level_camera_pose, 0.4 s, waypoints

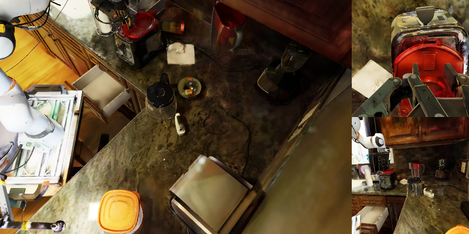R -232 828 912, 6 100 7, -72 -1 69, 40. Camera 1446, 0 90 45, 100 0 0
R442707478506600507428499569040

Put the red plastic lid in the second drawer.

R443720481500600499430501572040
